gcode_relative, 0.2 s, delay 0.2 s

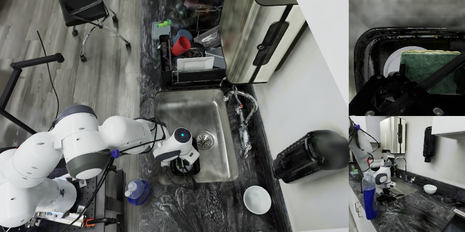R 582 144 -107, 0 -1 -100, 5 100 -1, 67. Camera 515 -189 1085, 5 45 -89, 99 -12 -1

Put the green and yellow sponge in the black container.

G91 G1 X0.3 Y0.8 Z-0.1 A-0.1 B-0.1 C0.0 S33.1
